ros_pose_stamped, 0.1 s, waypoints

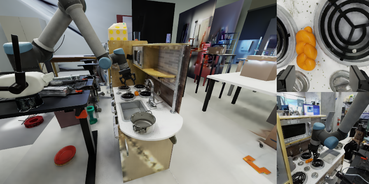R 639 72 97, 28 0 -96, -95 14 -28, 60. Camera 481 -802 405, 24 89 -39, 97 -26 0
pose: {position: {x: 0.6392, y: 0.0721, z: 0.0974}, orientation: {x: -0.650, y: 0.747, z: -0.094, w: 0.108}}
gripper: {position: 0.0600}

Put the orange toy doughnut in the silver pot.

pose: {position: {x: 0.6364, y: 0.0768, z: 0.0924}, orientation: {x: -0.652, y: 0.746, z: -0.089, w: 0.106}}
gripper: {position: 0.0598}
